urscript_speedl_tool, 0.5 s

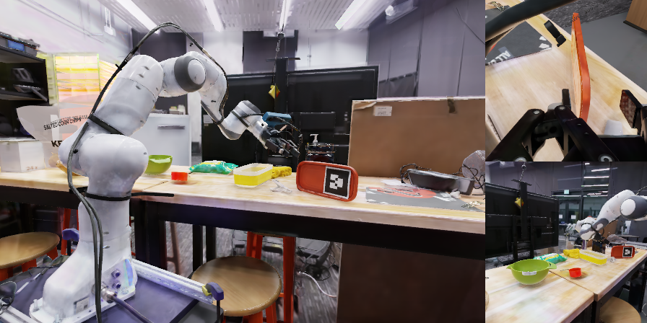R 194 96 979, 51 45 -73, -80 -4 -59, 55. Camera 232, 0 13 99, 100 -1 0

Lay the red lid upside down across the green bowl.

speedl(in_tool([0.000, -0.001, 0.000, 0.00, 0.00, 0.01]), a=5)
rq_move(95)
